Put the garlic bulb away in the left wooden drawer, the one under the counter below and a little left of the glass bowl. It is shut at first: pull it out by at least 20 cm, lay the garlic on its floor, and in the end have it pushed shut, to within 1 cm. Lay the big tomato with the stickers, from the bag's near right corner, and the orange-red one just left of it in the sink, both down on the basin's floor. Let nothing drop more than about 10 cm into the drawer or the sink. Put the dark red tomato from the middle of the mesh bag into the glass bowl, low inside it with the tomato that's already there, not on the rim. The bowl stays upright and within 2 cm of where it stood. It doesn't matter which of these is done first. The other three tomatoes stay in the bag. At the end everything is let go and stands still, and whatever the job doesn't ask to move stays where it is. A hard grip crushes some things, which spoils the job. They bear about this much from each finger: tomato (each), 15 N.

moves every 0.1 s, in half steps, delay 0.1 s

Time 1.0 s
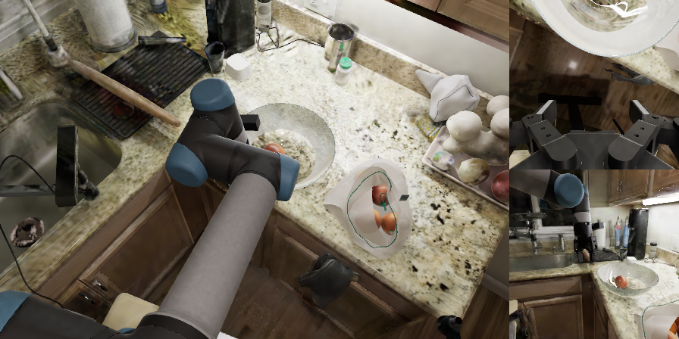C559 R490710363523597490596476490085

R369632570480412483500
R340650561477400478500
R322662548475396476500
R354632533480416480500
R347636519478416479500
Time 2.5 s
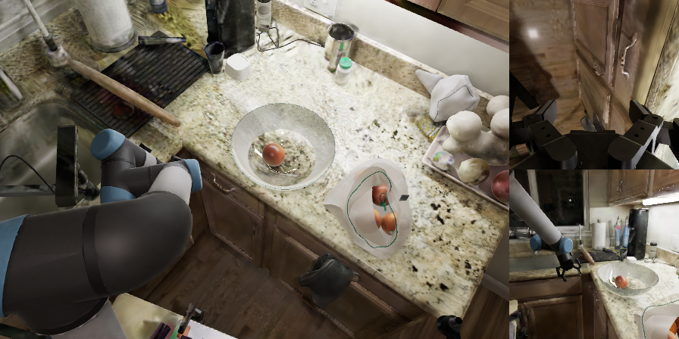C559 R446751379548588505556466575085

R500502497
hold
hold
hold
hold
R508508506504500498460
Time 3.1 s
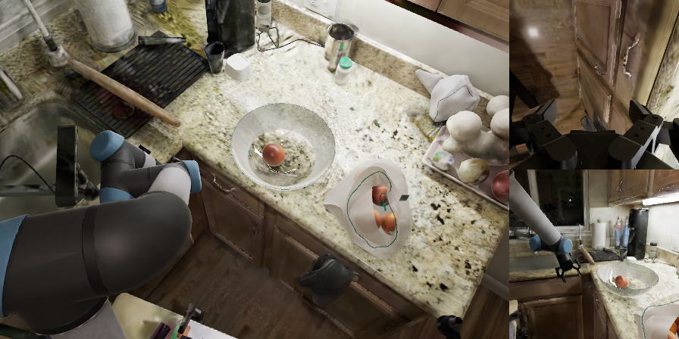C559 R446751378548588504556466576085

R512516513507500498460
R518524518510498498460
R523530522513498498490
R526534525515498497460
R528536526515498497461
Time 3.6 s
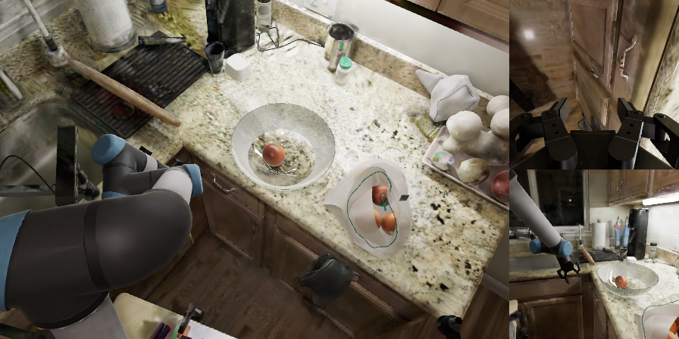C559 R447754380548587508555463575052

R529536527515498497474
R529536527515498497474
R532536527515498497483
R532536527517498496500
R532536527517498496500
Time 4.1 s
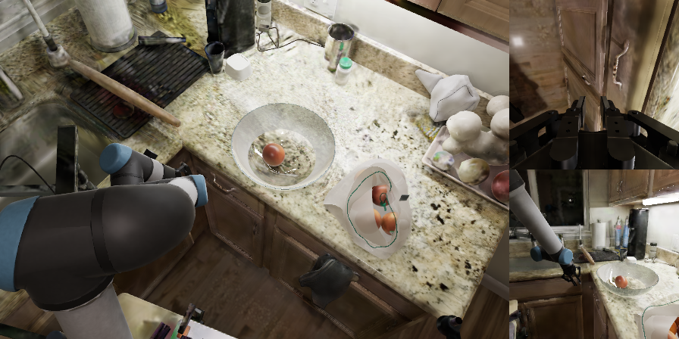C559 R450759384549585517553455572019

R532536527515496495500
R532536527514496496500
R532536527514496496500
R532536527515498497500
R530536526515498497500
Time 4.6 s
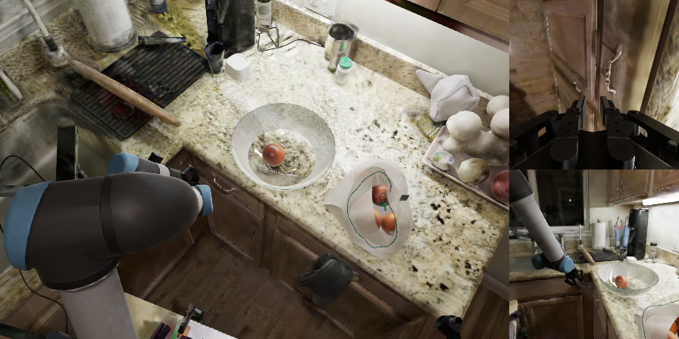C559 R454764387551583524550449570019

R530536526515498497500
R530536526515498497500
R532536527515498497500
R533536526517498496500
R533536526517498496500
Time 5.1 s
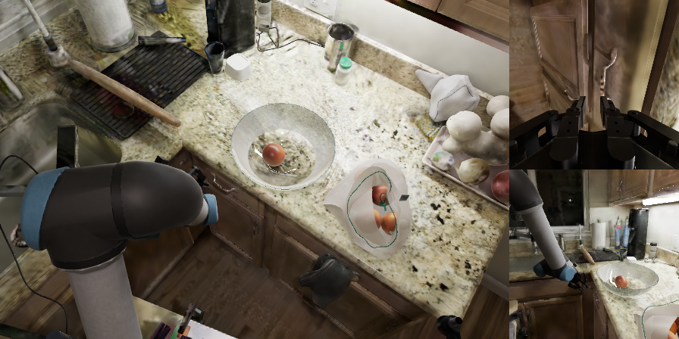C559 R457770391551580531548443567019

R533536526517498496500
R533536526514498496500
R532534524514498496500
R527526521511498496500
R524524521510500498500
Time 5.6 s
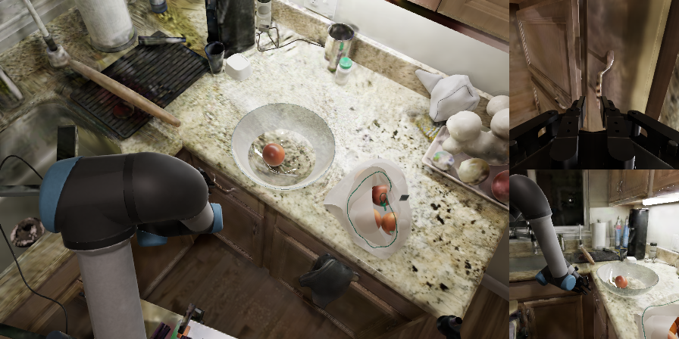C559 R461775395552576538546437563019

R524522521507500498500
R524522521506500500500
R524522521
R523520519506500500500
R521520518
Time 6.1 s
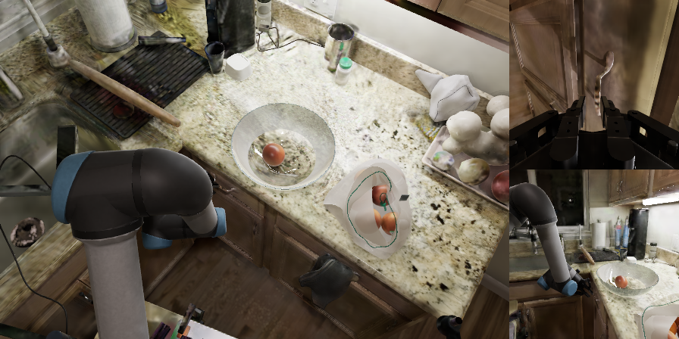C559 R463779397552575541545435562019

R520518517
R520516517
R518514516504500498500
R517512514
R517510514
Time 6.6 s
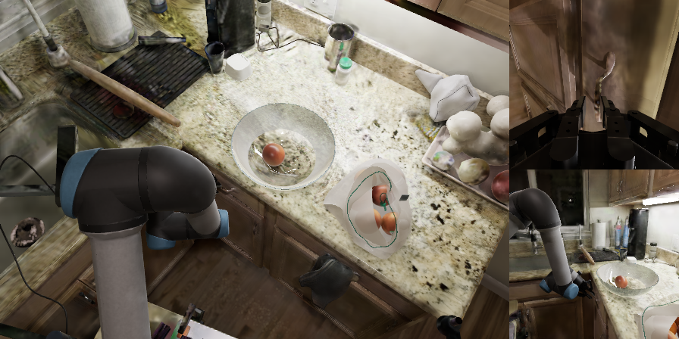C559 R465782399553574542544434561019

R517512511
R515512510
R513512509
R512510508502502501500
R512510508
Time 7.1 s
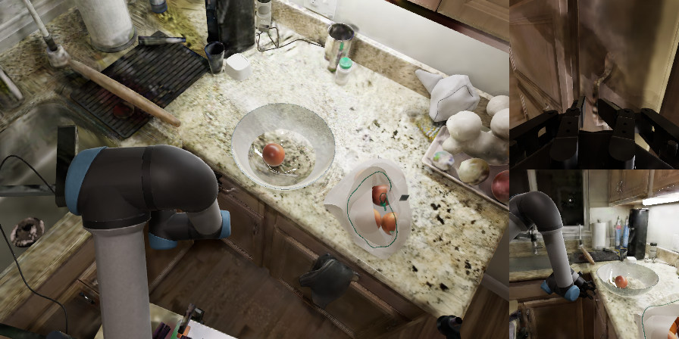C559 R467783400553573543543433560019

R512508508
R510508506
R510508506503500500500
R510508506
R510508506
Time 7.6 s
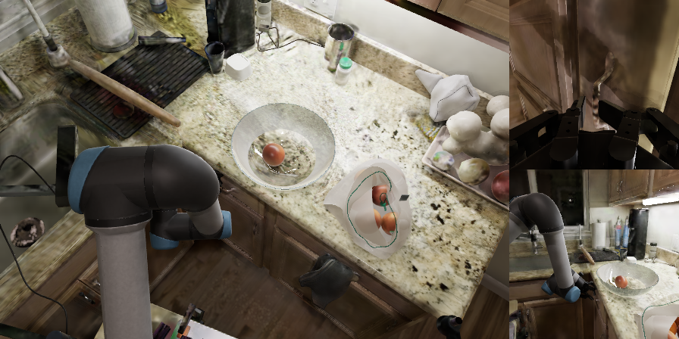C559 R467784401553573544544433560019

R512506508
R512506508
R512506508
R510506506
R510504506
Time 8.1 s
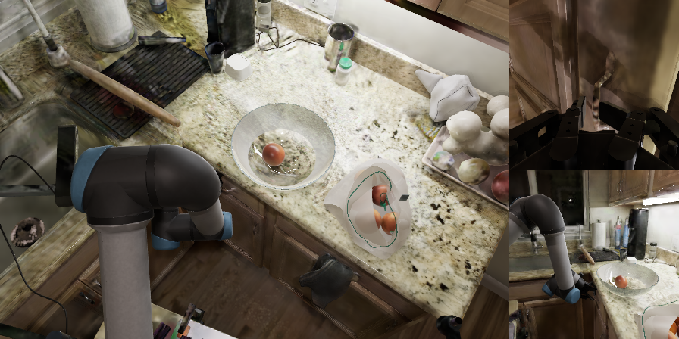C559 R468785401553572544543432559019

R500500500
hold
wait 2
R495490496
R491478492
R486468488
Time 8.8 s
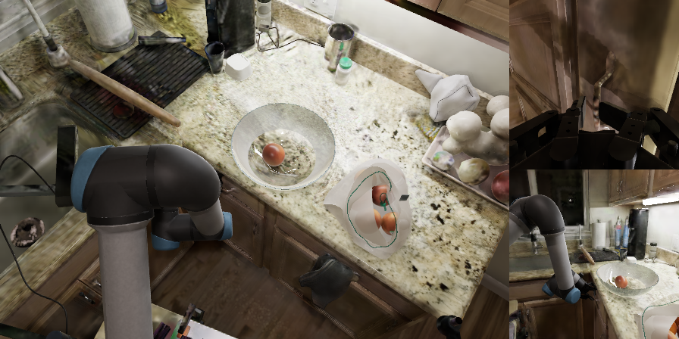C559 R468785401553572544544432559019

R488470490
R491476492
R494484495
R496490499
R497494500
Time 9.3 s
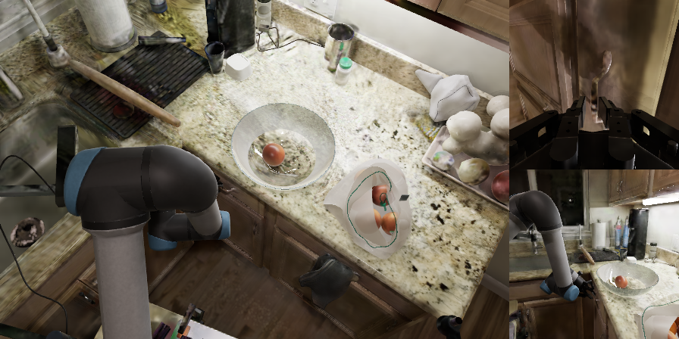C559 R466781399553572544544432559019

hold
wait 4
R505506504
R506508505
R508512506
R510512506
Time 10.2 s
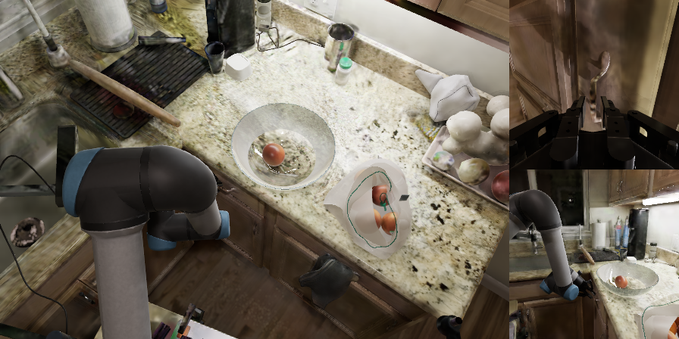C559 R466781400553572544543432559019

R512512508
R513512506
R513512506
R513512506
R513510506
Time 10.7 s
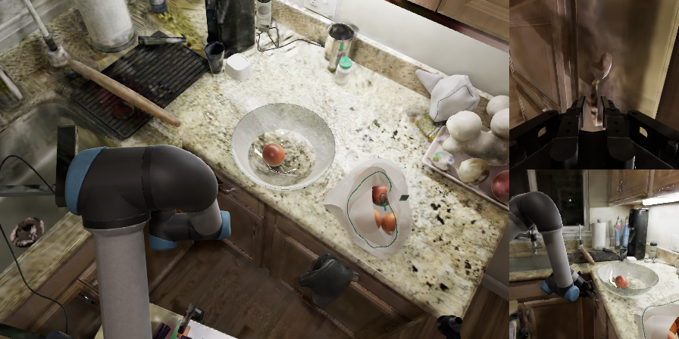C559 R466783400553572545543432559019

R513510506
R513508503
R513508503
R513508503
R513508503
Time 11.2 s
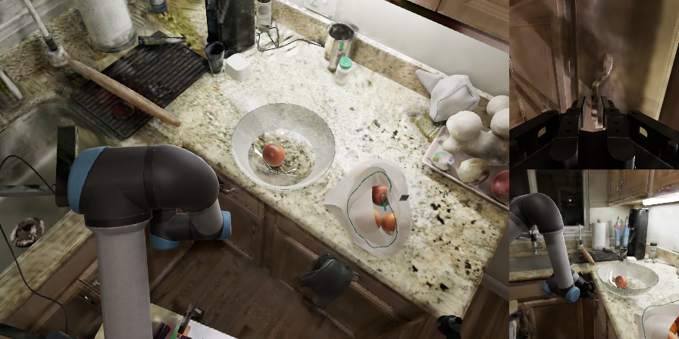C559 R467783401553572545543432559019

R513508506
R513508506
R513508506
R512508505
R513508503
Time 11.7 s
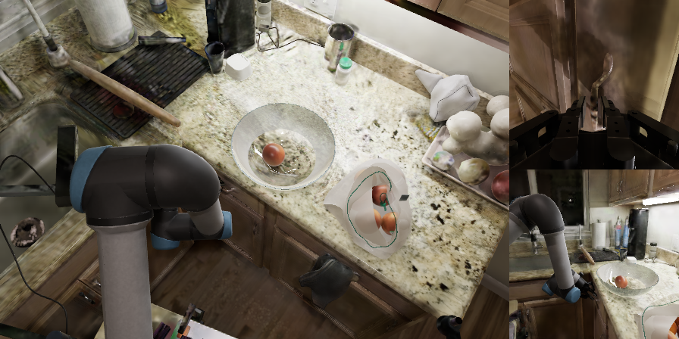C559 R468784402553572545543432559019

R513508503
R512506502
R512506502
R512504502500502500481
R512504502500502500481
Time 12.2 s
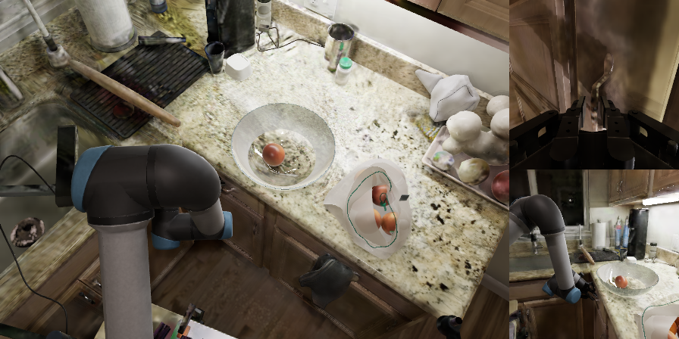C559 R468785402553572545543432559019

R509504502500502500481
R507502501
R503502500500500500491
R501498496500500500491
R501498496500500500491
R500498497
hold
hold
R501498496
R501498496
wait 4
